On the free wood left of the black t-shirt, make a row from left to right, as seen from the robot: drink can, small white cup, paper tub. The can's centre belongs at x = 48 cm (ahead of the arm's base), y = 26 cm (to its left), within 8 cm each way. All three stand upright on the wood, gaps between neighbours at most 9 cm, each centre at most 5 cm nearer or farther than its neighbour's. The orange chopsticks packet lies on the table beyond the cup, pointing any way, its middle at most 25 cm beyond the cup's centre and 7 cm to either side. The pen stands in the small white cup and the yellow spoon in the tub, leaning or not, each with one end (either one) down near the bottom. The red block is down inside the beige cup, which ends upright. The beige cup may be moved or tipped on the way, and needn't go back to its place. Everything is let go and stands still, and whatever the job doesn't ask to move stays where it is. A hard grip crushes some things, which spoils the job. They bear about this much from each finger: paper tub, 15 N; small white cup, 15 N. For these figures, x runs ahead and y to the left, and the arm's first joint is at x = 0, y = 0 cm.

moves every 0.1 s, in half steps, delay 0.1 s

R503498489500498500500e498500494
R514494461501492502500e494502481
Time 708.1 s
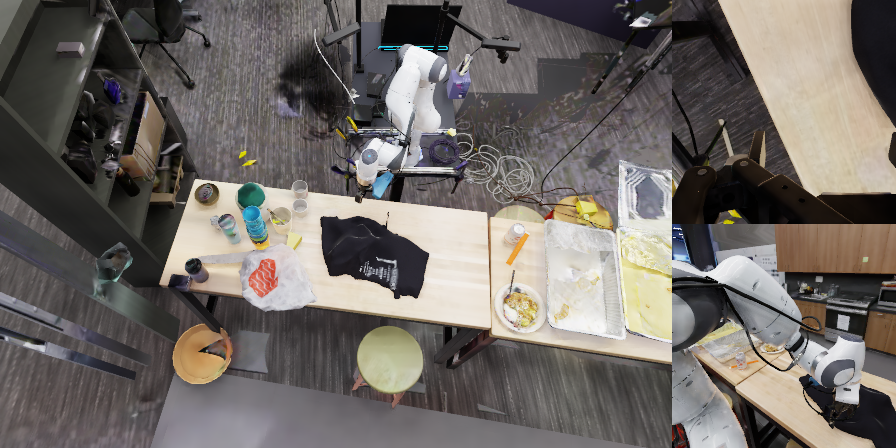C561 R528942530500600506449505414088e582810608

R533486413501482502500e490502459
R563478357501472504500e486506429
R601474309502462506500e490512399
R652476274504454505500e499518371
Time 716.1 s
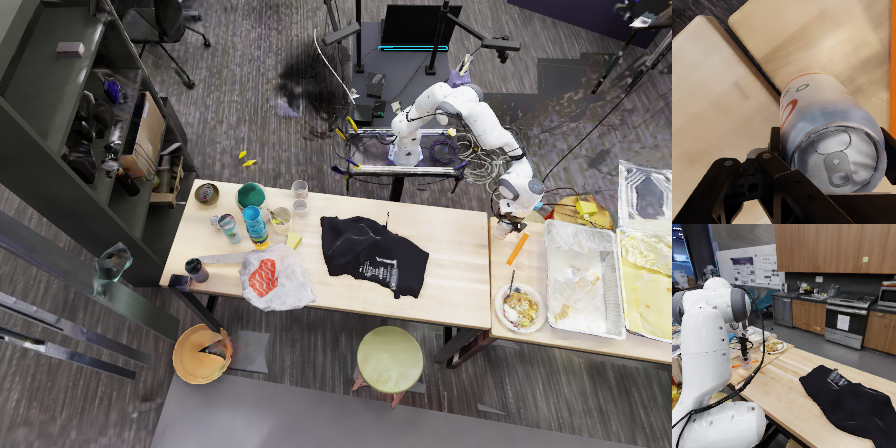C561 R688943487498600500570501428067e619828569

R403484538499470496490
R404484536499472496490
R408488535499472496490
R418490532499474496490
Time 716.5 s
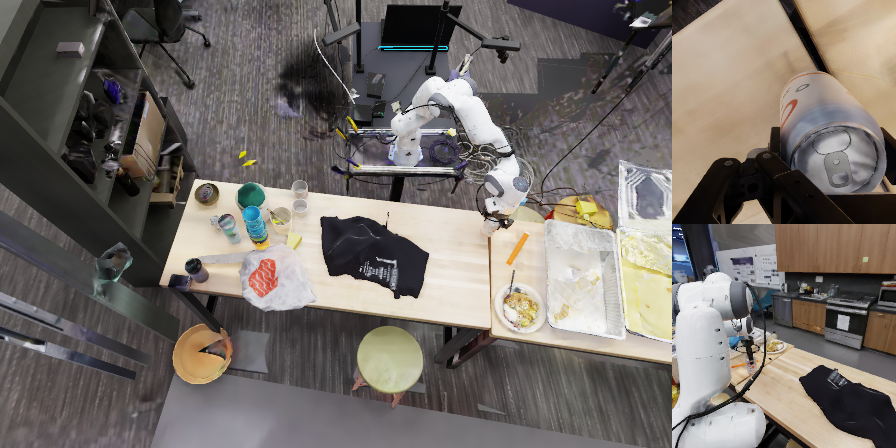C561 R674943491498600501578502437067e612822574

R437492526499478496490
R459504518499484496490
R479514512499488496490
R491520507499492496490
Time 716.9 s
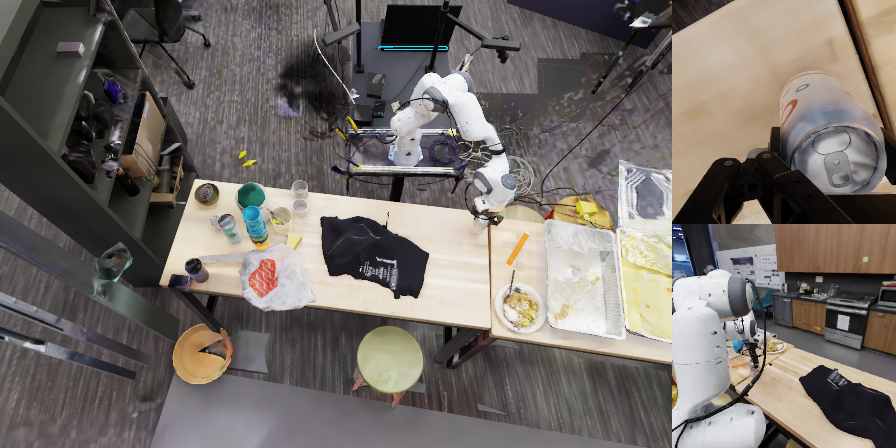C561 R664945495498600501583502444067e607819578

R496520501499492496490
R497516497499494496490
R500512492499494496490
R501514489499494496490
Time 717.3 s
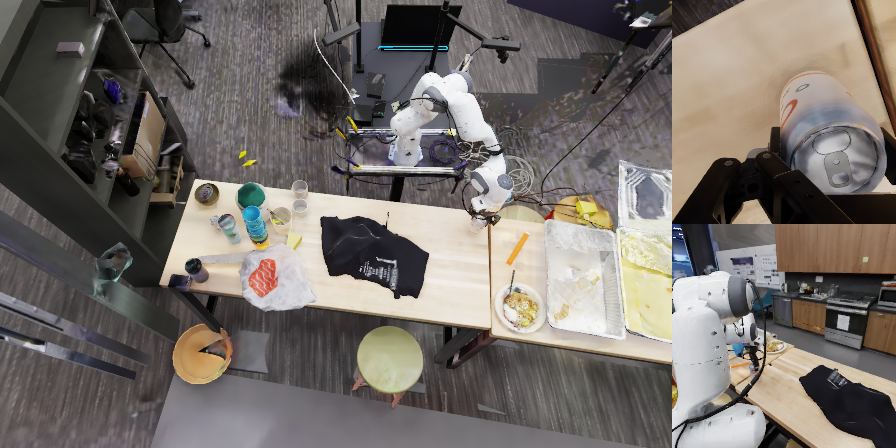C561 R663948496499600501583502445067e607819578

R503516489499494496490
R503518489
R503518489
R505512488
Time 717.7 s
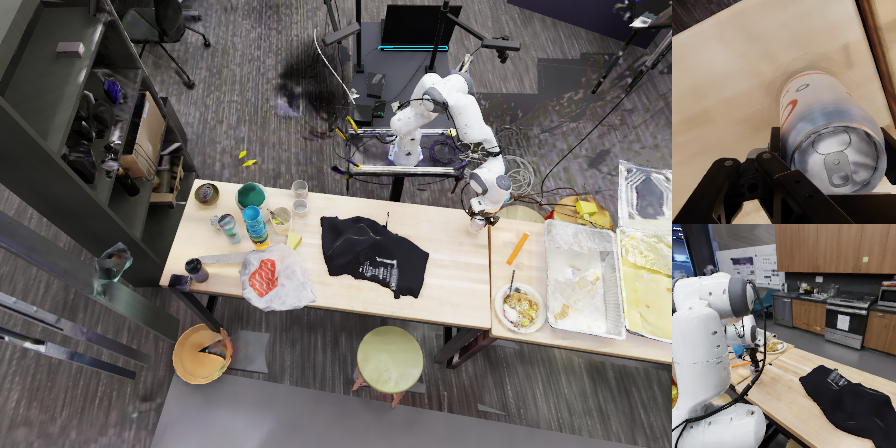C561 R663950497499600500584501445067e607819577

R505506488
R505502488
R505500488
R505498488
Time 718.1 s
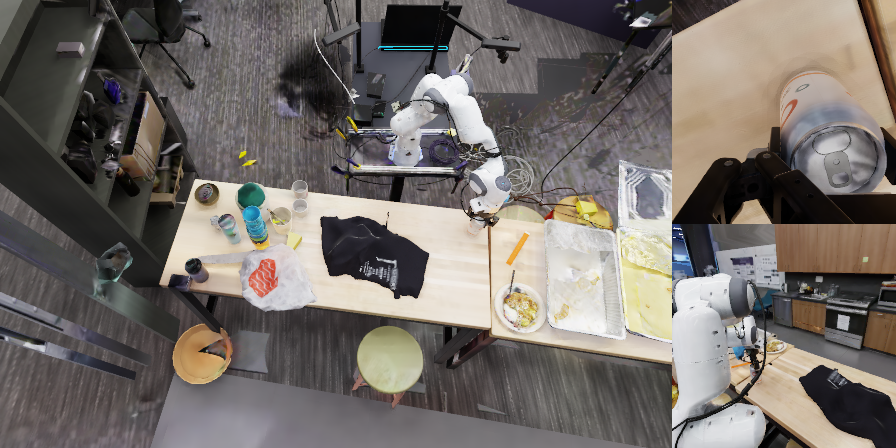C561 R663951497499600500584501445067e608820576

R503500489
R504500493
R507500494
R508500498
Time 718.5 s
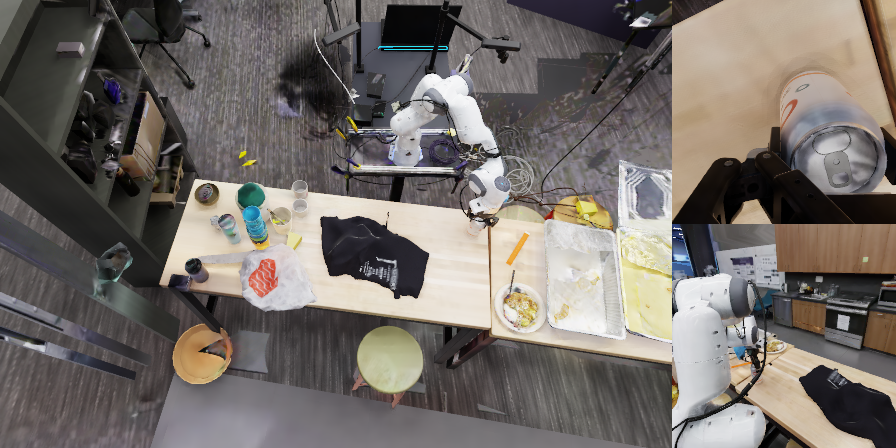C561 R662951495500600500585500447067e607820576

R508498498
R506500500
hold
hold
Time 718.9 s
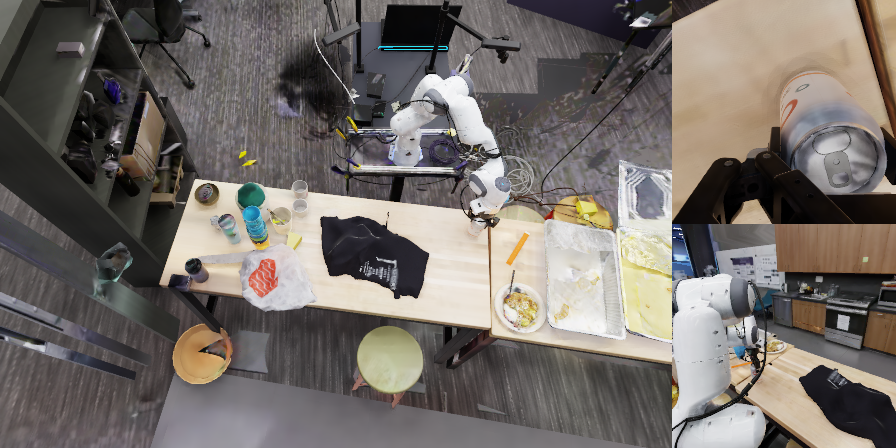C561 R663951495500600500585500447067e608820576

hold
hold
R498498501501500502521
R498498501501500502521
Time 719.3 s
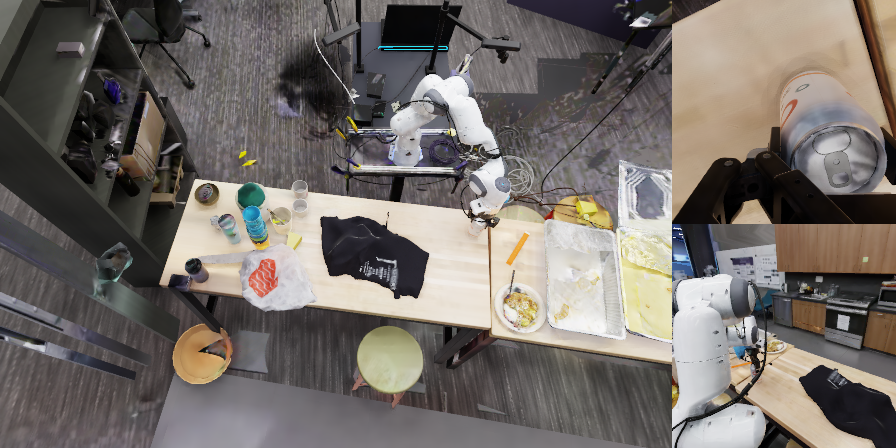C561 R663951495500600500585500447067e608820576

R498472501501500502521
R497446503501500502514
R495424505501500502505
R496408509
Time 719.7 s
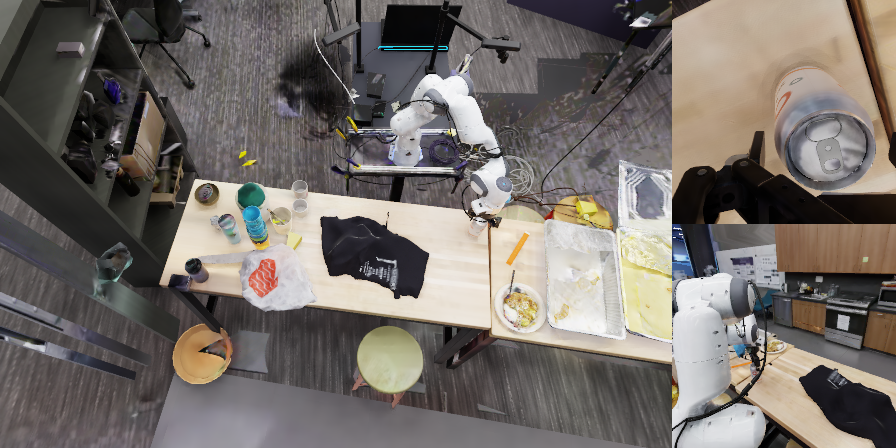C561 R664947493501600499585499447088e607819577

R509412504
R526424497502502501500
R544458487
R558488477503506503500
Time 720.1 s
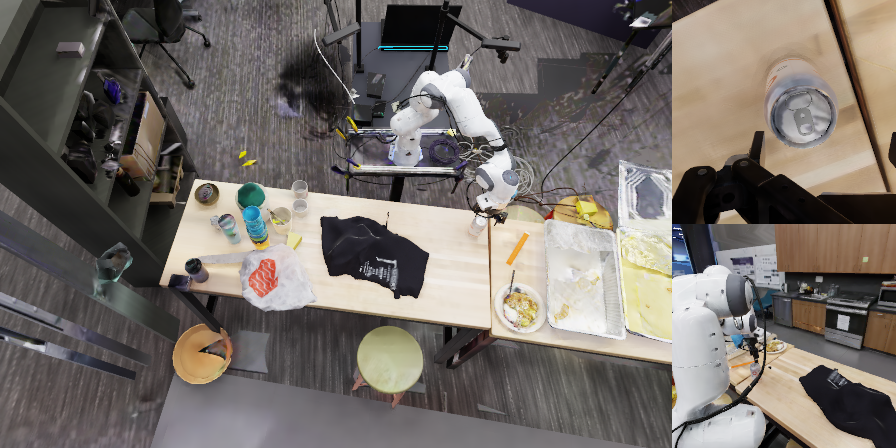C561 R668934491501600498585498447088e606818579

R568512470503508503500
R575528464503508503500
R578534459504510505500
R577534455504510505500
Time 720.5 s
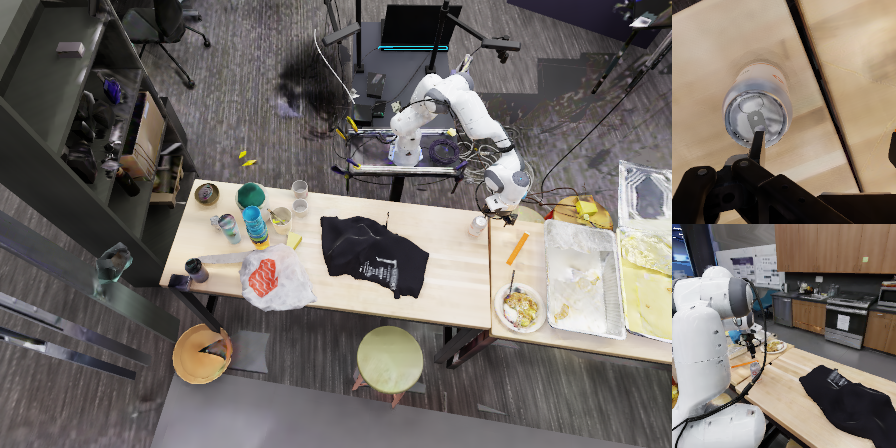C561 R677934488502600498585497447088e609821576

R578532453504510505500
R578530453502510506500
R578530453502510506500
R578530453502508506500
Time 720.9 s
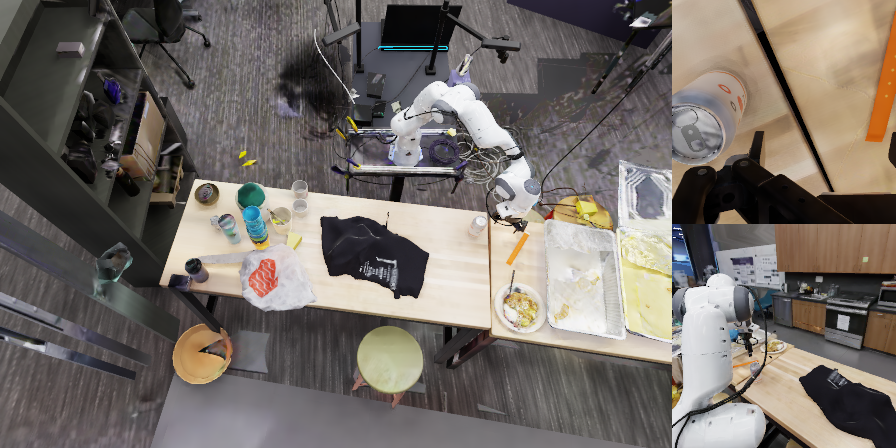C561 R688937482503600500583498445088e617827568

R577530451502508506500
R577530451500508506500
R572528452500510506500
R565526457500510506500
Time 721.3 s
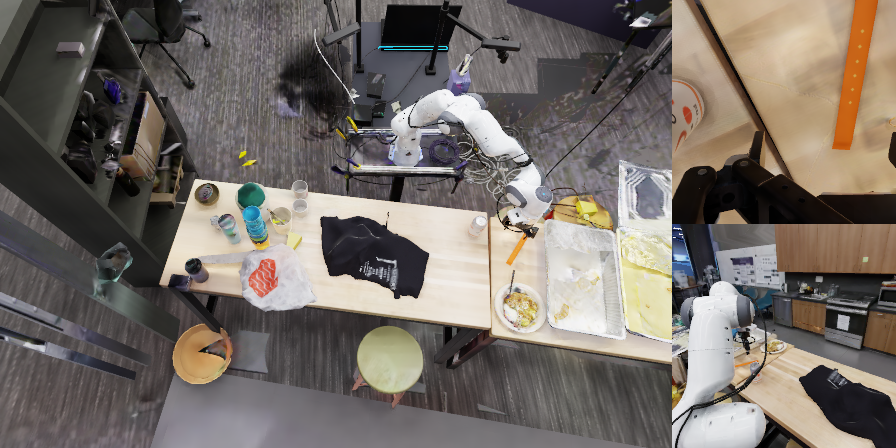C561 R701941475503600500582498443088e624837561

R554524462500508506500
R535518471498508507500
R529516477498506507500
R526514480498506509500
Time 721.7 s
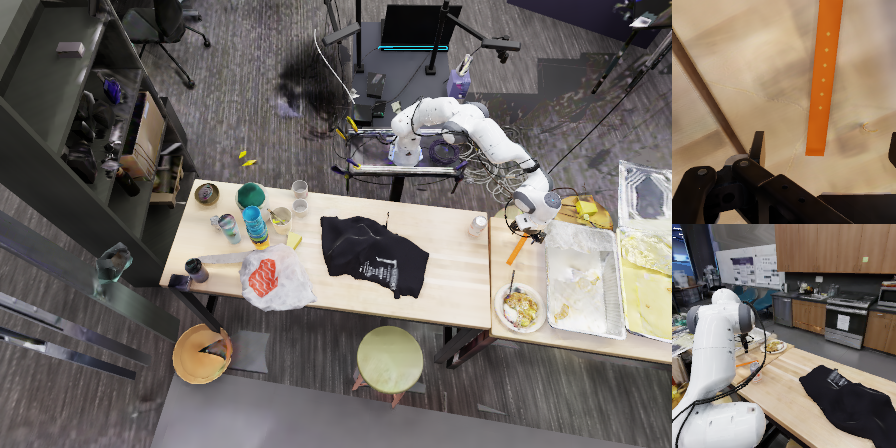C561 R707943471503600501582498442088e629844557

R522512483498506509500
R520512484498506509500
R518514484498506507500
R516514485498506507500
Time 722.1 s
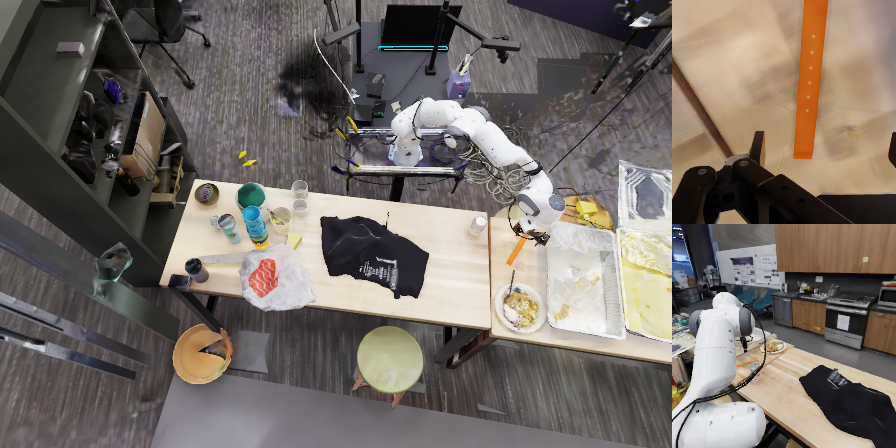C561 R711943469503600501582498442088e631848555

R515512485498508507500
R513512488498508507500
R508510491498506507500
R505510496498506507500
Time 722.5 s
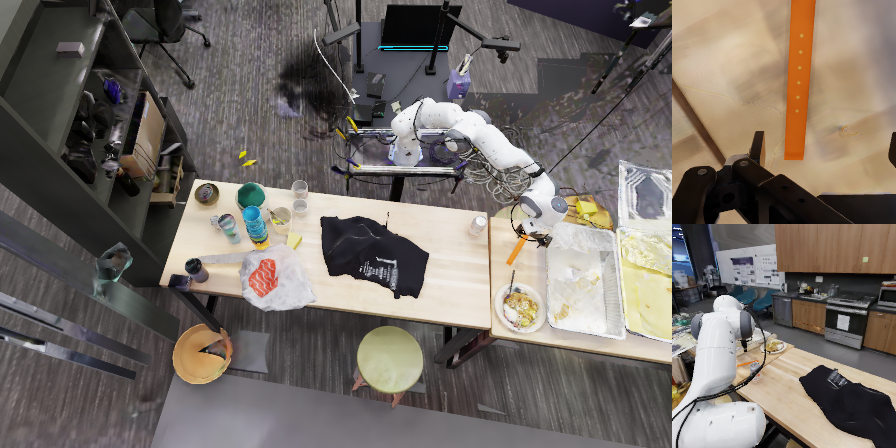C561 R713944467503600501581498442088e633852554

R499508498498506509500
R498506501498506509500
R498506501496506507500
R498506501496506507500
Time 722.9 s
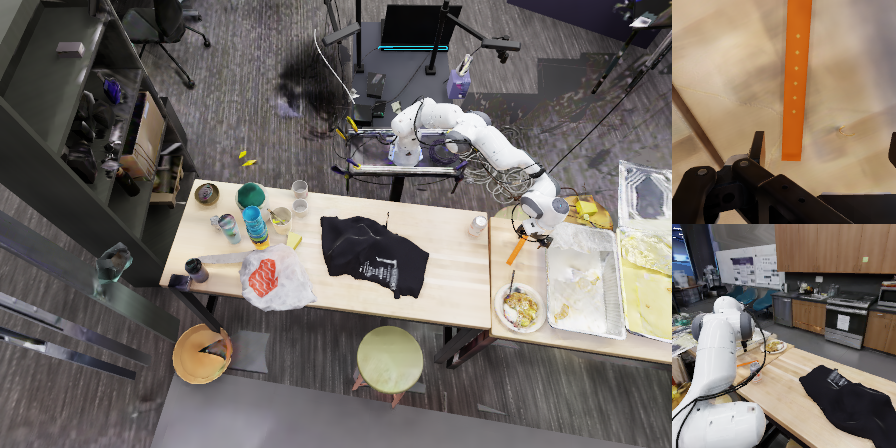C561 R714944467503600502581498441088e634853554

R496508499496504507500
R493506496496502507500
R492504494
R495500495
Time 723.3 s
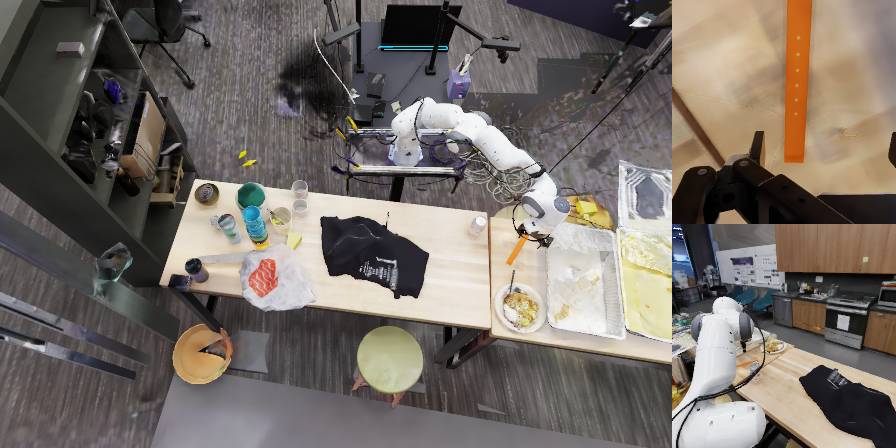C561 R714945467501600500580500440088e634854554

R497498497
hold
hold
hold
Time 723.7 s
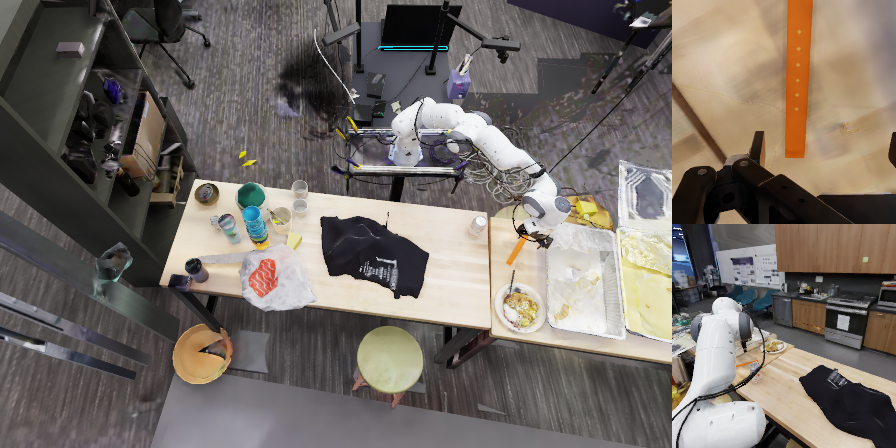C561 R713945467500600500580500439088e635854554

hold
R501524512502500499462
R502548522502500499462
R505570532500500500466
R508582535499500498476
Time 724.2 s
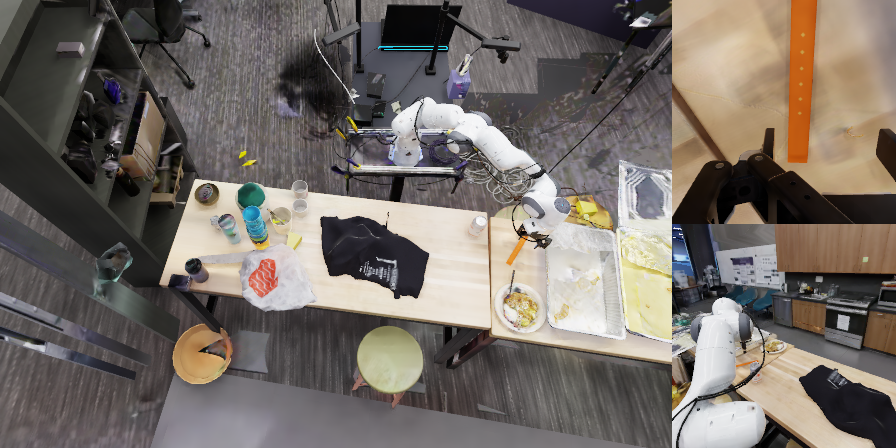C561 R714950469498600501580502440065e635855554

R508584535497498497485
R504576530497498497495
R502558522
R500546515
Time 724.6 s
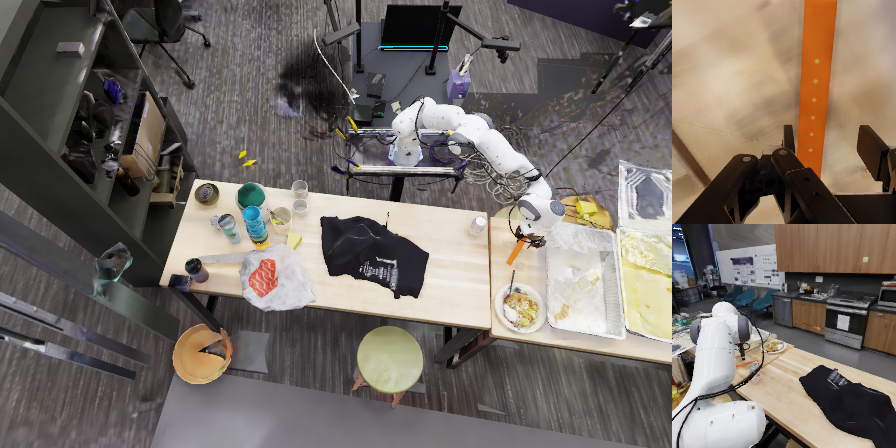C561 R715961473498600501580502440050e637857554

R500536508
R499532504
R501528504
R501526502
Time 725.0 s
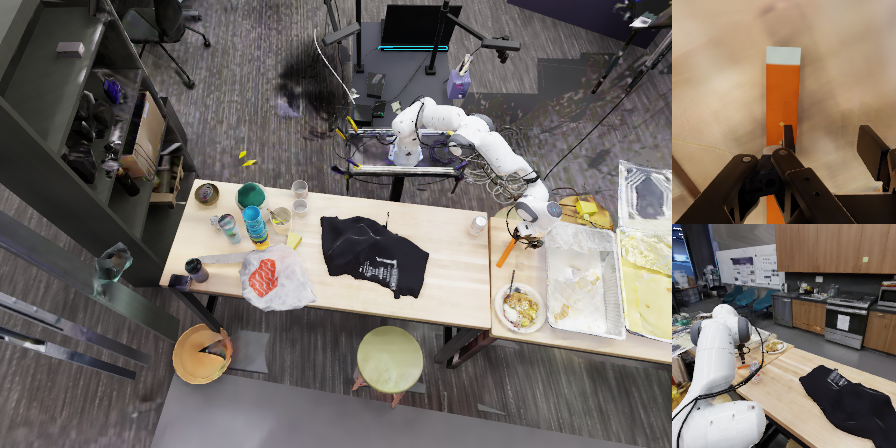C561 R715967475498600501580502441050e638858554

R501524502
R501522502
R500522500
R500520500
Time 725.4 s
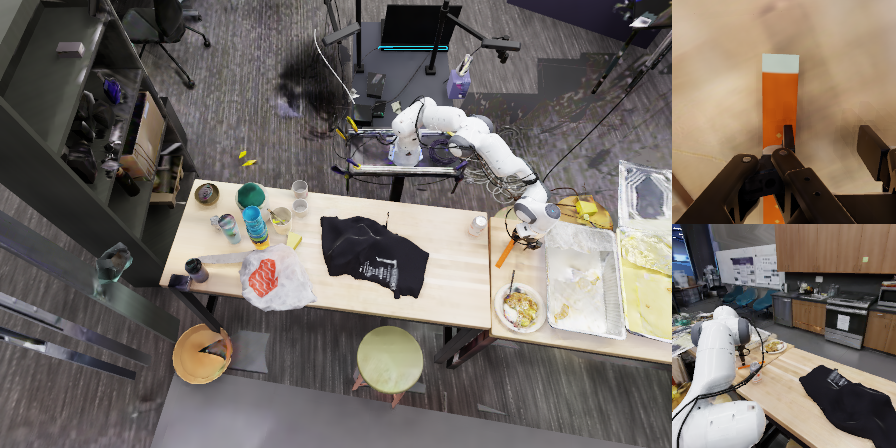C561 R715969475498600501580502441050e638860553

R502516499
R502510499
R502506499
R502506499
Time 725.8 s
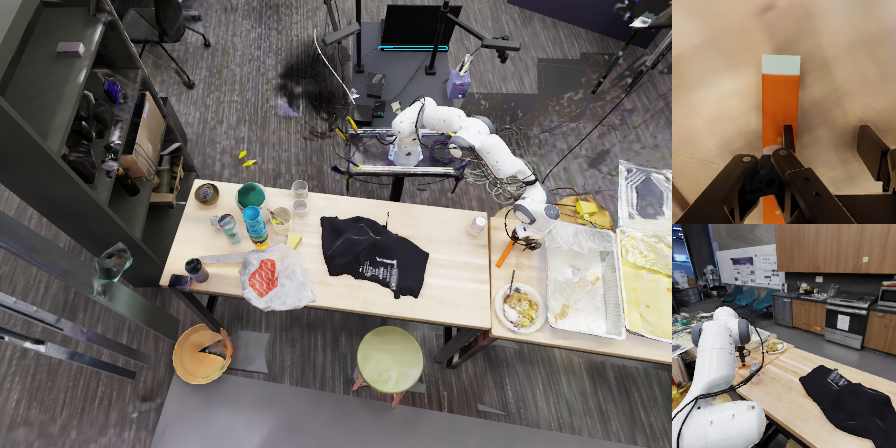C561 R715971475498600501580502441050e638860553

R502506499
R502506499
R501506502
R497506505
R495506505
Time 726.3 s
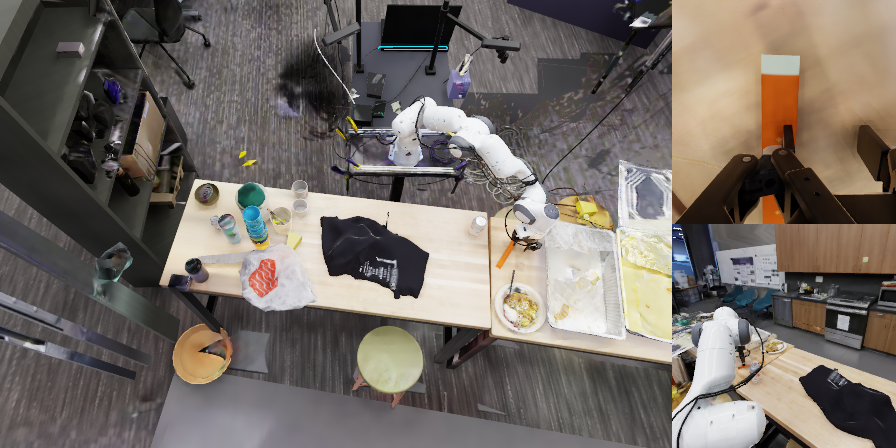C561 R715971474499600500580501440050e638860553

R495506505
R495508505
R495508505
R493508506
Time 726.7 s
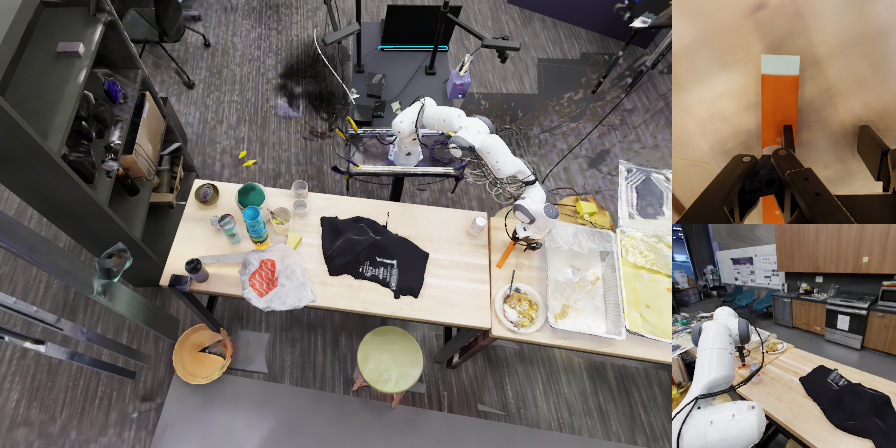C561 R715971474500600500580500440050e638860553

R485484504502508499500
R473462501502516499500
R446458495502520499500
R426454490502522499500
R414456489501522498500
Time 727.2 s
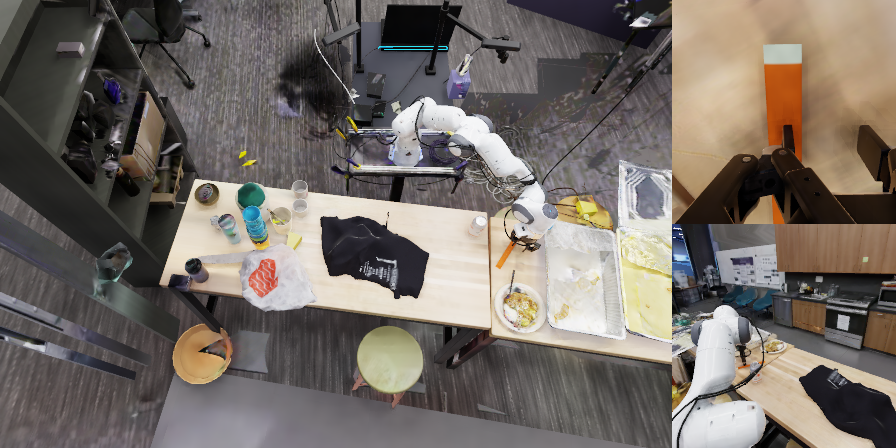C561 R712969472499600499576500435050e637858553

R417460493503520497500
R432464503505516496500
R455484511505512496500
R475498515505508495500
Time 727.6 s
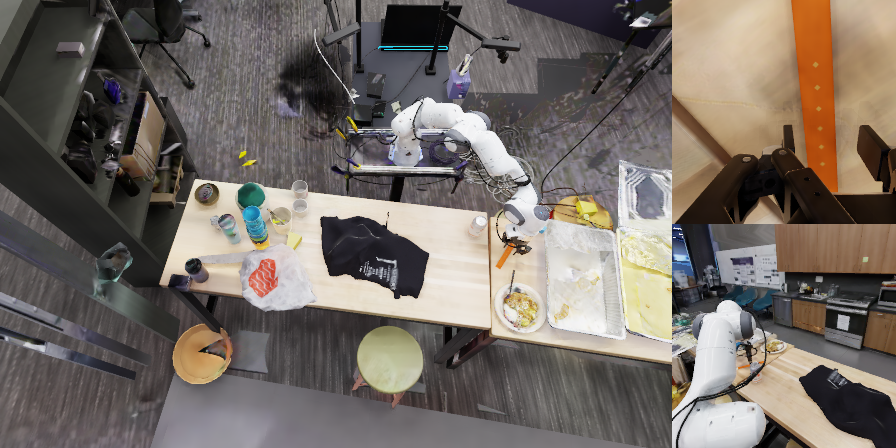C561 R700966468498600498570500429050e632852553

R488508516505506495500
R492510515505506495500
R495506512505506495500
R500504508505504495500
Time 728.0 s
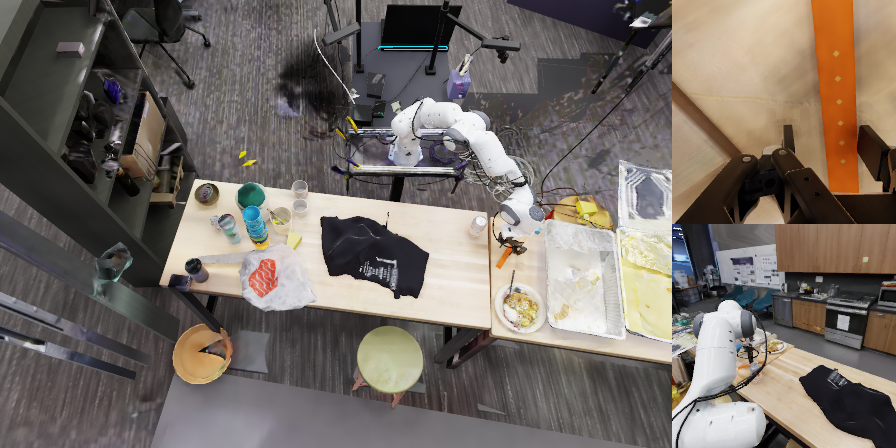C561 R696970469498600498568500427050e631851553

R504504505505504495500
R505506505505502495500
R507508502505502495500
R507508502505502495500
